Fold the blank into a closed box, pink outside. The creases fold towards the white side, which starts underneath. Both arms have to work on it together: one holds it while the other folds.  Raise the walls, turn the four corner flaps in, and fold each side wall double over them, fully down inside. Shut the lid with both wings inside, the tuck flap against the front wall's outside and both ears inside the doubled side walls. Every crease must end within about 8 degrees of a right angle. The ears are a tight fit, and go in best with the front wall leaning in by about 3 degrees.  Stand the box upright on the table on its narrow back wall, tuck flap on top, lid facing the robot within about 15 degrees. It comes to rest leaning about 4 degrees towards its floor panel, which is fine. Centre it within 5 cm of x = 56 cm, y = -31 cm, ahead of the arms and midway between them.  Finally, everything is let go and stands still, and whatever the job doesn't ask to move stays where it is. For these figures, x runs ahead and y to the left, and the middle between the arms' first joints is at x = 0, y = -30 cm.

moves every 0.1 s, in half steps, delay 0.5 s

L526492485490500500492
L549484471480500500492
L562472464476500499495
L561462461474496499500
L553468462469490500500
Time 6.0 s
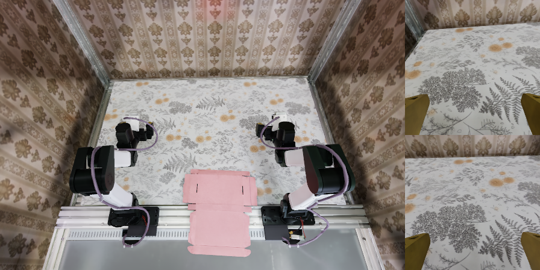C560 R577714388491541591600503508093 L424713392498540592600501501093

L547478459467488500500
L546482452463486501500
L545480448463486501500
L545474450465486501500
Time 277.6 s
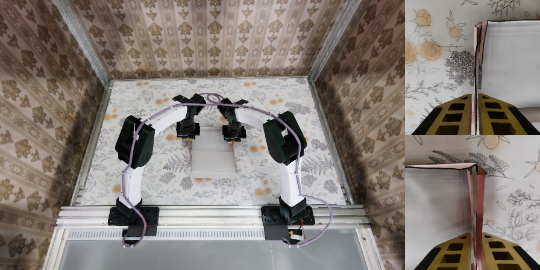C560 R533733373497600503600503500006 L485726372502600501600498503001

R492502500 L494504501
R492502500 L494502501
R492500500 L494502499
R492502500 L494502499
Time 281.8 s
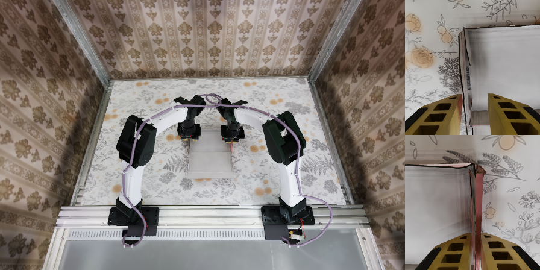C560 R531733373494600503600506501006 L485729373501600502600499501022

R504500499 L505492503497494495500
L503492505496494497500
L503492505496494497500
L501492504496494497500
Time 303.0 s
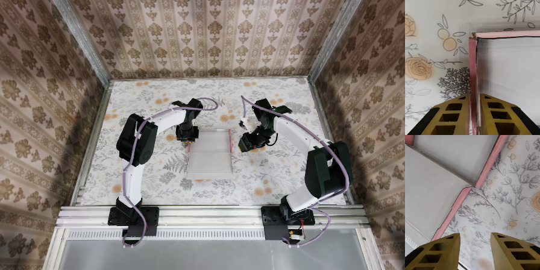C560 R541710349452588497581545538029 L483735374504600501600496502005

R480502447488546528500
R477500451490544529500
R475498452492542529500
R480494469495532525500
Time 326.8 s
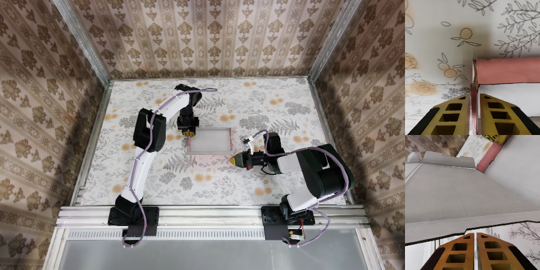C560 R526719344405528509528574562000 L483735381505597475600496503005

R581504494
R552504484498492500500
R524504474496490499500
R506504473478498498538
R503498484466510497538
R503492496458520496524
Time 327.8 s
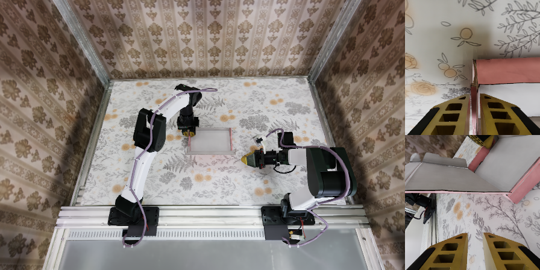C560 R539718345405529512531574559037 L483735381505597475600496503005

R508498510444534486500
R508498510444534486500
R510498510442534486500
R510498510442534486500
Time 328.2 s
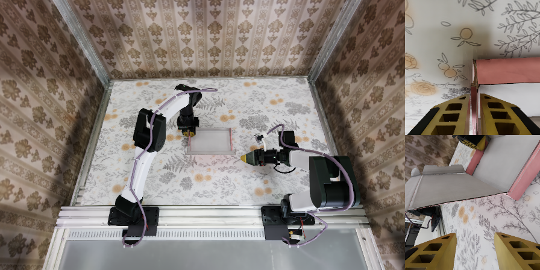C560 R539716346407534516537583543037 L483735381505597475600496503005

R510498510444534485500
R509498508444534485500
R509498506444534485500
R507498506444534485500
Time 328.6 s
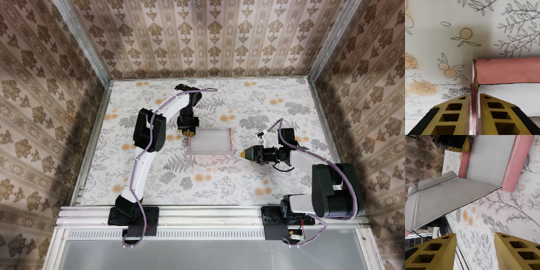C560 R539714347412542520545588515037 L483735381505597475600496503005

R507498506446534485500
R507498504446534483500
R509500504444534483500
R509502504444534483500
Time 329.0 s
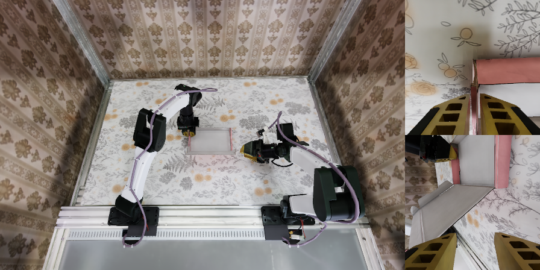C560 R539713349416550521549587492037 L483735381505597475600496503005

R510506502442534482500
R510512500440534482500
R511512498438534481500
R511510498440534482500
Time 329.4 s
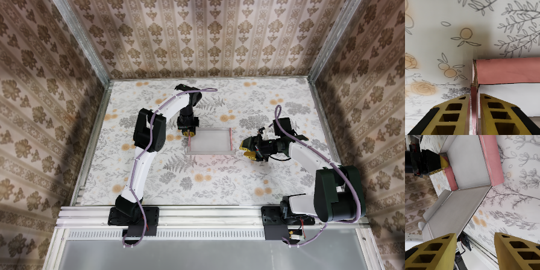C560 R539710350421557521550581468037 L483735381505597475600496503005

R511510498440534482500
R511514494453526482500
R512520490464518485500
R513522486474510487500
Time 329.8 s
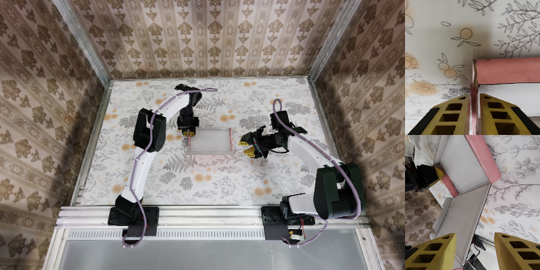C560 R539708352426565518546568442037 L483735381505597475600496503005

R513522488480508488500
R512520492484506489500
R511518494486504489500
R509514494489502492500
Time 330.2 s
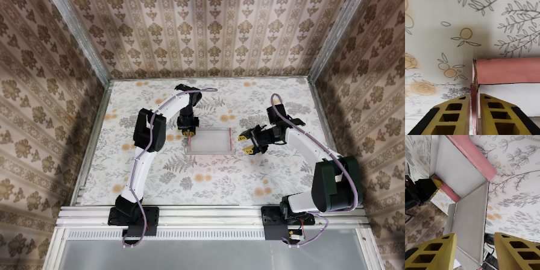C560 R539707352430570515541557429037 L483735381505597475600496503005

R507508495493502494500
R505504497
hold
hold
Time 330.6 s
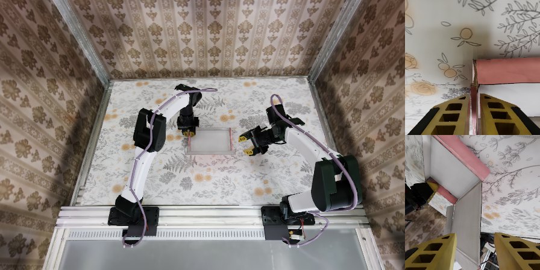C560 R539708351432572513541552425037 L483735381505597475600496503005

hold
hold
R489510502502500502492
R479522504502500502492
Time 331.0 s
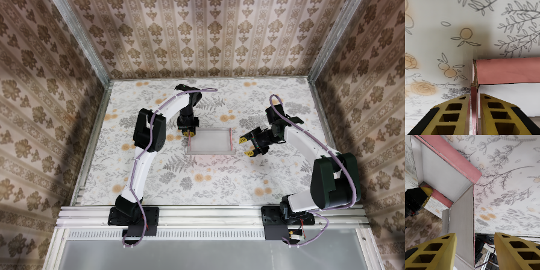C560 R540709351434574511542549423037 L483735381505597475600496503005

R471532504
R469542504
R471546504
R472542507
R480532508
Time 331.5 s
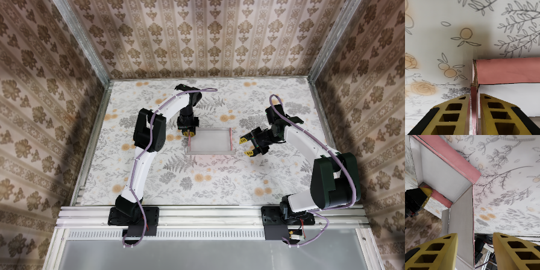C560 R539710350434574511542548423030 L483735381505597475600496503005

R490522508
R497516505
R500514502
R500514498
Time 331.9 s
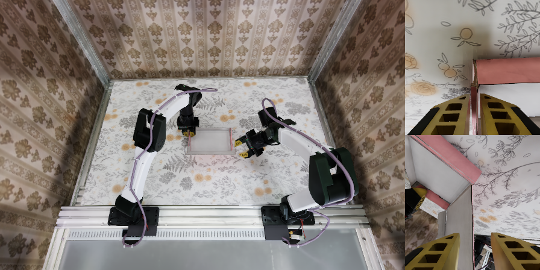C560 R534715350434575509543547423030 L483735381505597475600496503005

R501514496
R501516496
R500512498500500500470
R498504500502500500470
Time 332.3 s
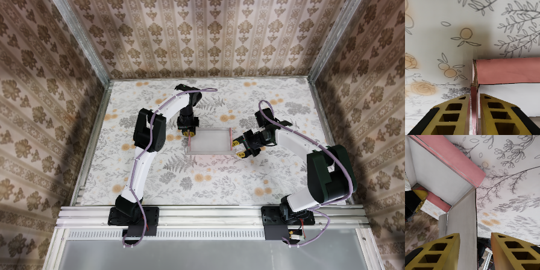C560 R533716351434574511542548423030 L483735381505597475600496503005

R498500502502498500489
hold
hold
hold
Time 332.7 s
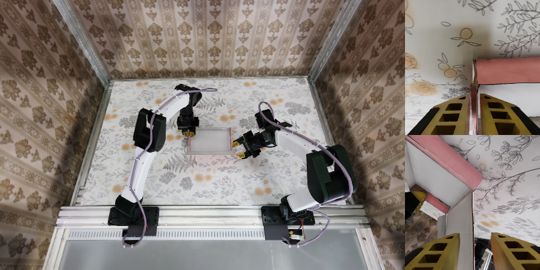C560 R533718351434574511541548423011 L483735381505597475600496503005

hold
hold
hold
hold
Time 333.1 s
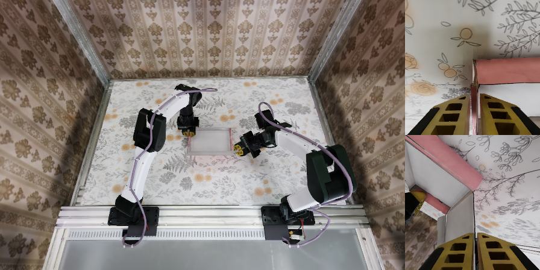C560 R533718351434574511541548423002 L483735381505597475600496503005

R498500502501490494499
R498500502500480488499
R497498504499472484499
R498498502500466480499
R500498500502464478499
R500500498502464478499
R500500498501460476499
R500498498501456474499
R500498498502452472499
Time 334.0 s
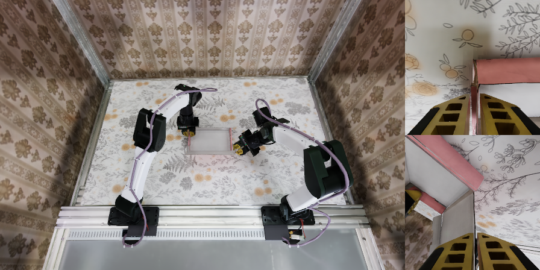C560 R533717352437578504551545427002 L483735381504597476600496503005

R501500496502450470499
R501500496501454474499
R503500496499460475499
R503500496498462477499
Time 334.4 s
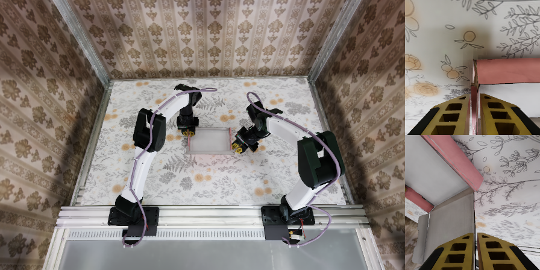C560 R532717353446584493568539438002 L483735381504597476600496503005

R503500496498464479499
R503500496498464479499
R503500496498464479499
R501500496497460475499
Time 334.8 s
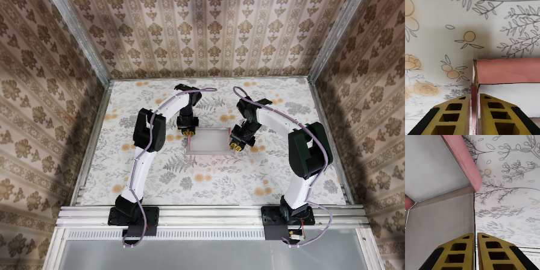C560 R531716354462591482586528458002 L483735381504597476600496503005

R501500496497456473499
R501500496498452471499
R501500494496452471499
R503502495496466479499
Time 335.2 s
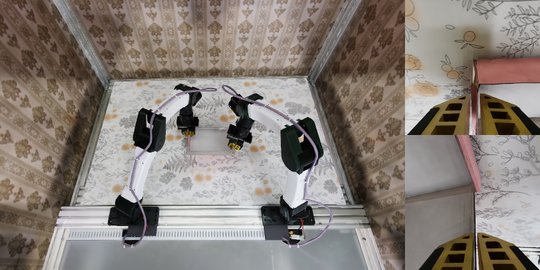C560 R531716354473594478594520472002 L483735381504597476600496503005

R505502497496480489499
R505502497496492497499
R504502499494494499499
R504502499495494497499
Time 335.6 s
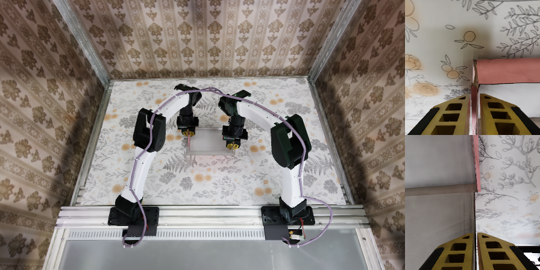C560 R529716355494596474600505497002 L483735381504597476600496503005

R504502499495494497499
R504502499496496499499
R504502499
R504502499
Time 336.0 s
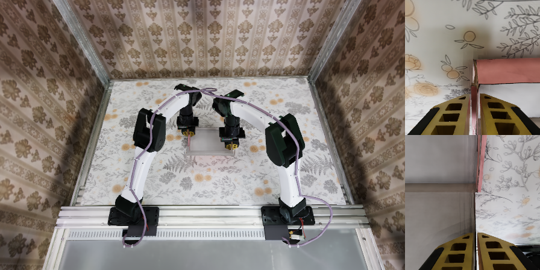C560 R529716355498597474600503501002 L483735381504597476600496503005

R504502499
R504502499
R505502497
R503502496
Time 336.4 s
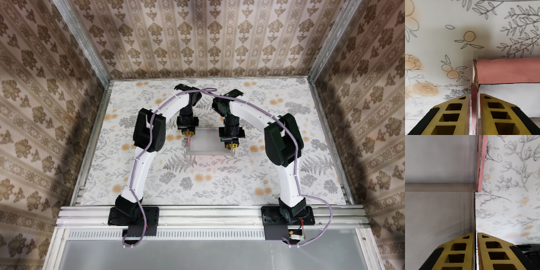C560 R529716355498596473600502502002 L483735381504597476600496503005

R503502496498498500523
R503502496498498500523
R503500496498502498516
R503490496
R503488496502506498500
R503488496502506498500
R503488496502506498500
R503488496502506498500
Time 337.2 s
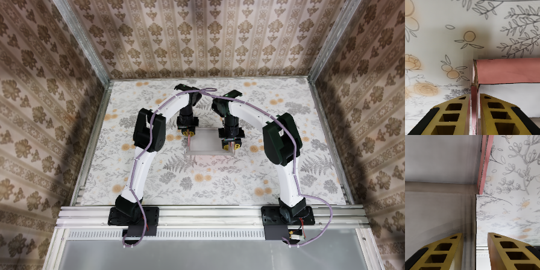C560 R529718355499596471600503506023 L483735381504597476600496503005

R503478513511506498500
R503468527518504500500
R504458542524502501500
R499448555530500502500
R498454549528500502500
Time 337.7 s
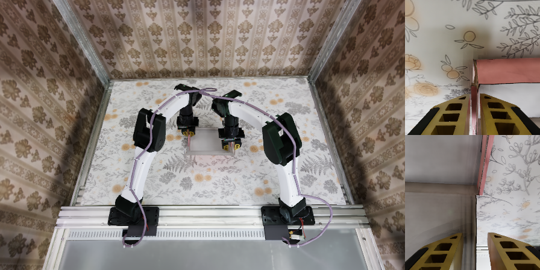C560 R529718355499596471600502505023 L483735381504597476600496503005

R501464535520500502500
R504474521514500501500
R502478519512502502500
R519480518518498514486
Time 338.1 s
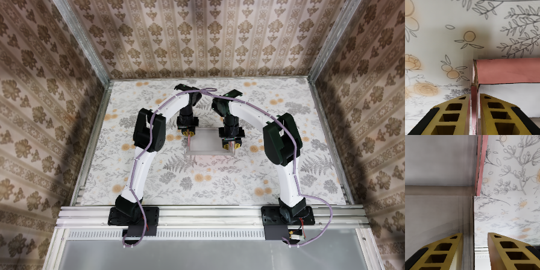C560 R529716357500597476600501504023 L483735381504597476600496503005

R533482519521494527486
R548488516525490536493
R545494519526484542500
R532502521527478546500
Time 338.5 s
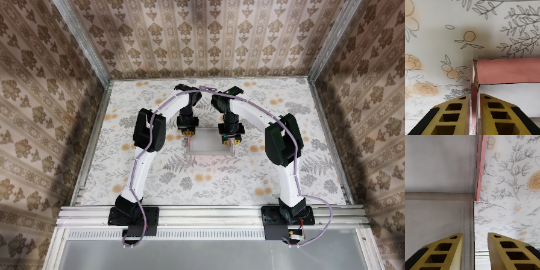C560 R529714359500598480600501504023 L483735381504597476600496503005

R524506521529474549500
R507508514530472551490
R491508506532472551490
R478508500534472554500
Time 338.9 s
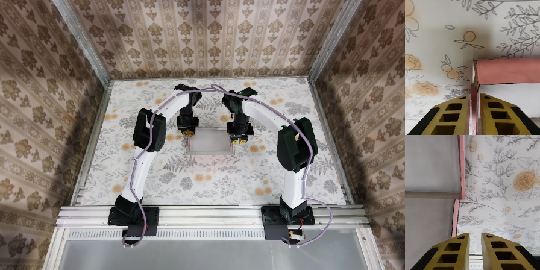C560 R539711359490599489599510503010 L483735381504597476600496503005

R474506499536472556500
R477504502536474556500
R477500503537474557500
R475498503539474557500
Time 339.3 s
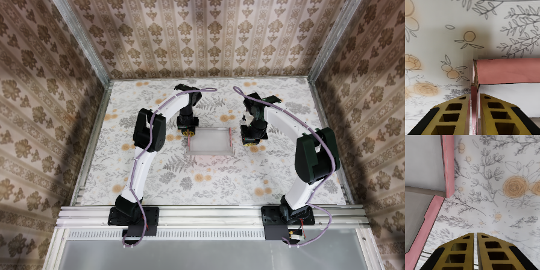C560 R546714356469595497594531512000 L483735381504597476600496503005

R475496501539472557500
R478494500542472555500
R478492500542472555500
R468488498543472558500
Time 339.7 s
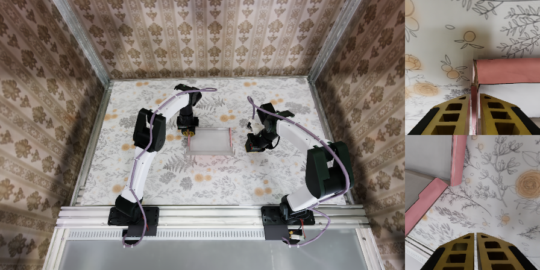C560 R547717352452588502586547519000 L483735381504597476600496503005

R460486498545472560500
R454482497546472563500
R455480499548474563500
R455480499548476563500
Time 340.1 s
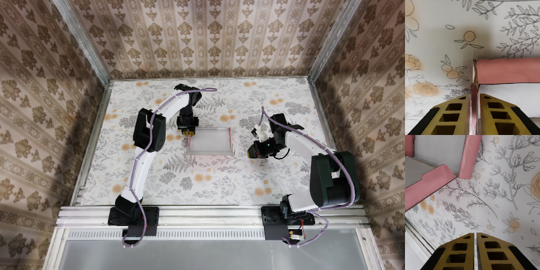C560 R547721348434574507573562529000 L483735381504597476600496503005

R458484496546476563500
R469482502539480549500
R480474510534484535500
R486468518530490524500
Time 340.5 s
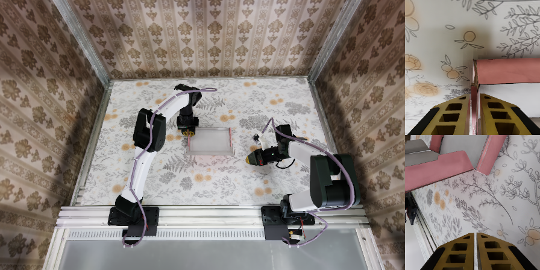C560 R542722343415553509551574544000 L483735381504597476600496503005

R489476512523492517500
R472480509518492514500
R456484505514494513500
R448486504508494512500
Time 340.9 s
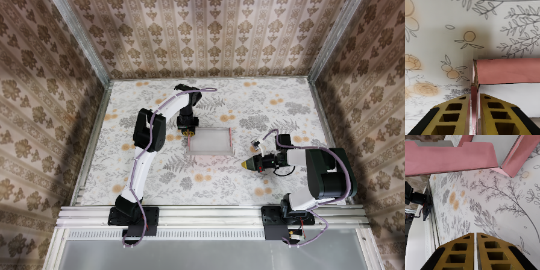C560 R538723342407536509535577554000 L483735381504597476600496503005

R462486509506496509500
R470484518507500507500
R472490515505502505500
R472496509
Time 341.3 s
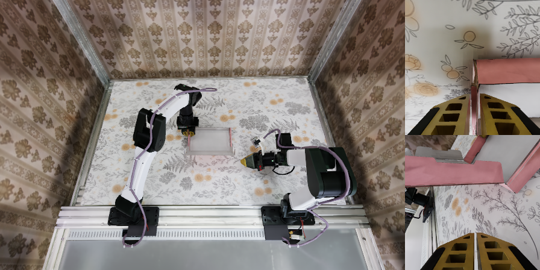C560 R535721343406532509531574560000 L483735381504597476600496503005

R474500507
R478500510
R478500510
R476500507
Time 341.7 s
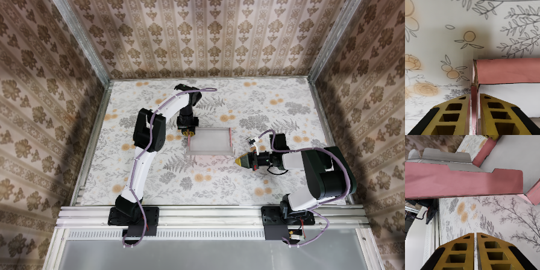C560 R531719344405529508528574561000 L483735381504597476600496503005

R480502506
R487502505
R493502505
R495502505
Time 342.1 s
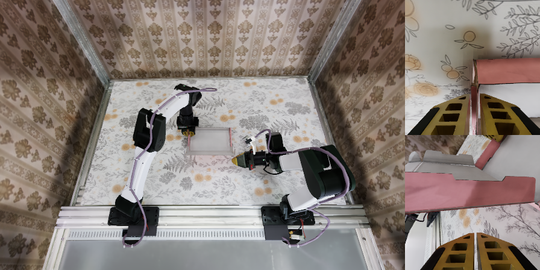C560 R527719344405529508528574561000 L483735381504597476600496503005

R495502503
R496502501
hold
hold
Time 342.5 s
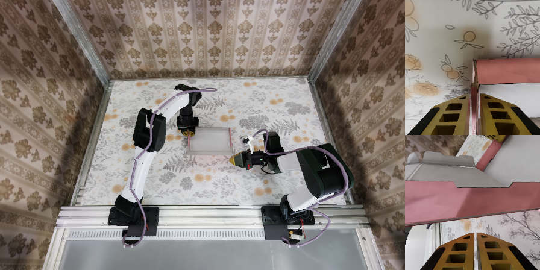C560 R525719344405529509528574561000 L483735381504597476600496503005

hold
hold
hold
hold
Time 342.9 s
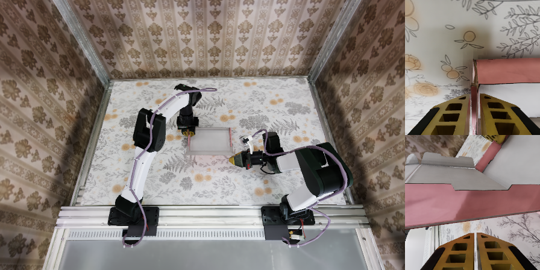C560 R525719345405529509528574561000 L483735381504597476600496503005

R501496506498500500500
R500492512496502501500
R500488518494502501500
R501484525492502500500
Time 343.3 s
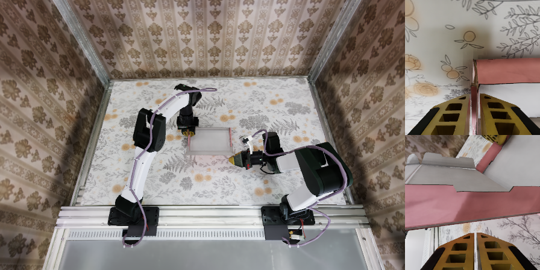C560 R525719345405528509528574562000 L483735381504597476600496503005

R500480520483506503500 L500500492
R500480510471508502500 L501500484
R504482503462510505500 L499500475
R504476503460512504500 L499500467
R503468505462514507500 L499500463
R501462504462514507500 L499500457495500505500
R501464504462520505500 L497500453495500505500
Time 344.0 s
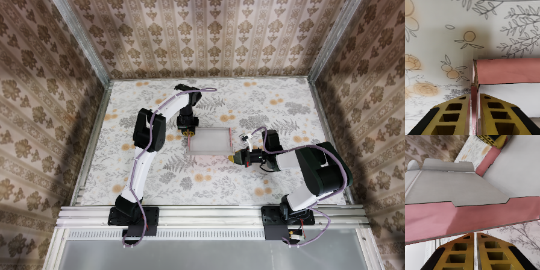C560 R524718346405529509529577557000 L483735381505597477600495503005

R502468502461528500500 L499500447493500507500
R502472500460532498500 L499498447493500507500
R503482496456536493500 L497498446492500509500
R504492493453538492500 L497498442492498509500
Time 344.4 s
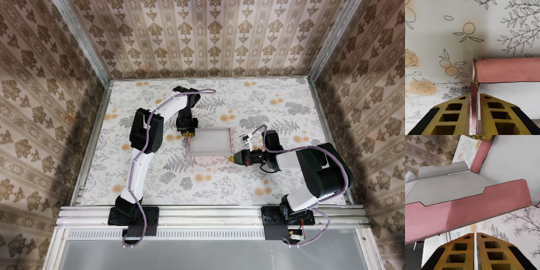C560 R525719345405530509531587539000 L483735379508597479600493503005

R506496493453540490500 L495496442492498509500
R500500500500500500500 L500500500500500500500
R500500500500500500500 L500500500
L501500506
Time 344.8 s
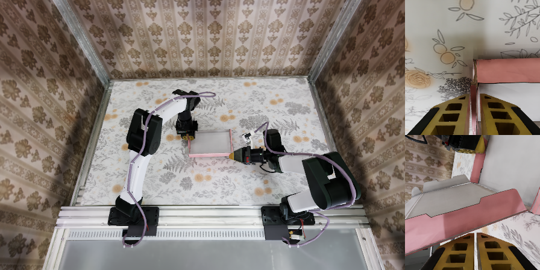C560 R525715345407532516535592519000 L483735375509597479600492504005

R500486502505500503500 L503500505
R501484504505500503500 L501500504
R501484504505500503500 L501500504
R501484504505500503500 L501500506
